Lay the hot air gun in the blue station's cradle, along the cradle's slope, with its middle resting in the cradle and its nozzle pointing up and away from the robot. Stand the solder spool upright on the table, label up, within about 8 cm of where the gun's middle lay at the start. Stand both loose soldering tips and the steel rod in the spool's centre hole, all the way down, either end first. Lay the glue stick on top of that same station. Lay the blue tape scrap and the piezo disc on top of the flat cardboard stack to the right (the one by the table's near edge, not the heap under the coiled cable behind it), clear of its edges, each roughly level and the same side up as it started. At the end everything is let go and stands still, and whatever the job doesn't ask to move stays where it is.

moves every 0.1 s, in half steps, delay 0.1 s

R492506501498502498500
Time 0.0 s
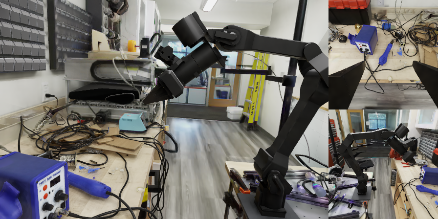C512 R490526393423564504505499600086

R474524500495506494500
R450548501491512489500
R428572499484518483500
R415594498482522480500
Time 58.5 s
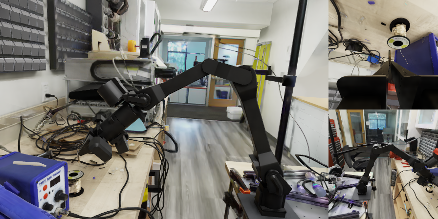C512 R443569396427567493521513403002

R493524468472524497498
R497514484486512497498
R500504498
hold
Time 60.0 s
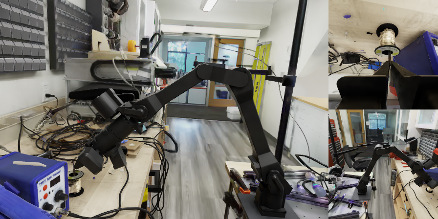C512 R442576392428569495510503401002

R500518500
R500518500
R500512500502500500514
R502506500502500500509
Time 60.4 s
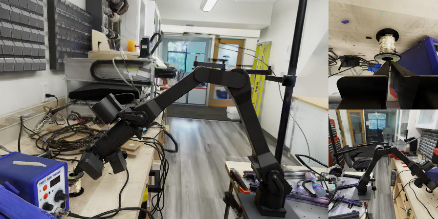C512 R442580393428569495510503401002

R500500500502500500508
R500500498500500500494
hold
hold
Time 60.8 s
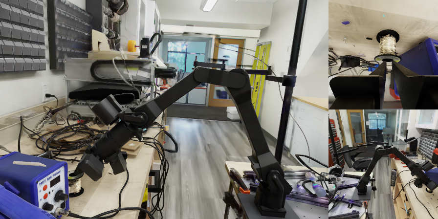C512 R442580393428569496510504401010

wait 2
R500480500
R500458500
R498432518500512496500
R499416534497524492500
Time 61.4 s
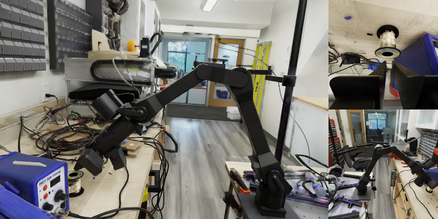C512 R442573393429570497509504400010

R498442524534486495500
R501482510568440496500
R500504500588416496500
R500502498586416496500
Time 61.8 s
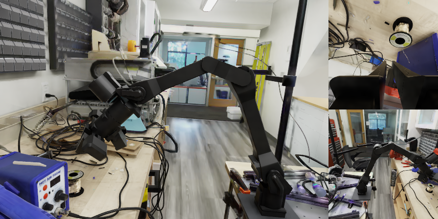C512 R442567397431572503536538415010

R500500500586418496500
R500500502586418496500
R500502500586418496500
R500502502584418496500
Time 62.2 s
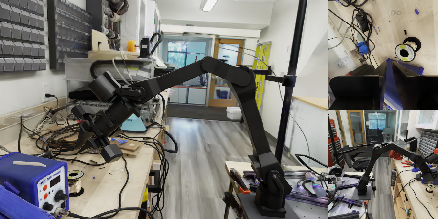C512 R442567397431572503568567470010

R500502498584418496500
R498500500586416496500
R500500500586418498500
R500500500586416498500
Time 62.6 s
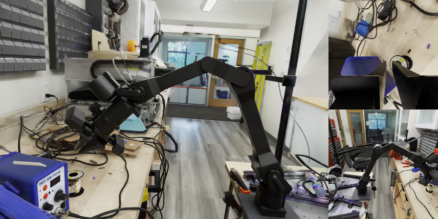C512 R443567397430572503559555559010

R500502502552450497500
R500500500518484498500
hold
hold
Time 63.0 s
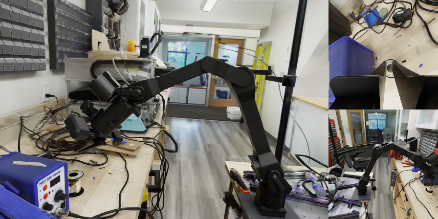C512 R442567398430572503544539581010

hold
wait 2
R495510516504500498500
R488532565517502490500
R481558624530504481500
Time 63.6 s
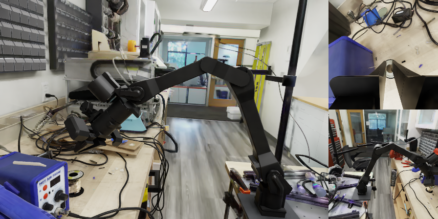C512 R442568400431572505544537582010

R487578668539506470500
R500584673537504466500
R512576654531502469500
R513550601520500480500
